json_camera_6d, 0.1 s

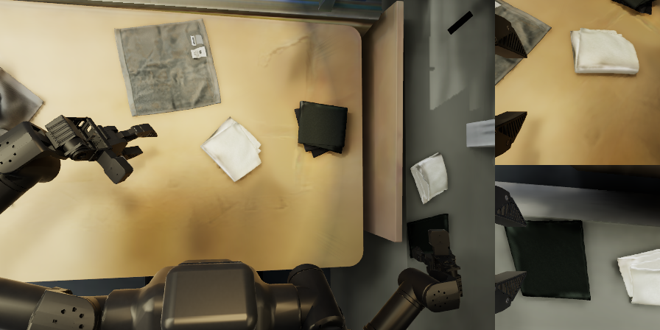R 653 307 1091, 29 -4 95, 95 -10 -30, 59. L -294 -68 878, 36 -13 92, -69 63 36, 69. Camera 1062, 14 -1 -99
{"right": {"position": [0.653, 0.307, 1.091], "rotation": [-0.110, -0.994, -0.010, 0.949, -0.102, -0.297], "gripper": 0.059}, "left": {"position": [-0.294, -0.068, 0.878], "rotation": [0.630, 0.765, -0.135, -0.690, 0.631, 0.356], "gripper": 0.069}}

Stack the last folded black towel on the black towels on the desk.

{"right": {"position": [0.646, 0.307, 1.133], "rotation": [-0.102, -0.995, -0.010, 0.952, -0.094, -0.290], "gripper": 0.060}, "left": {"position": [-0.294, -0.068, 0.878], "rotation": [0.630, 0.765, -0.135, -0.690, 0.630, 0.356], "gripper": 0.070}}
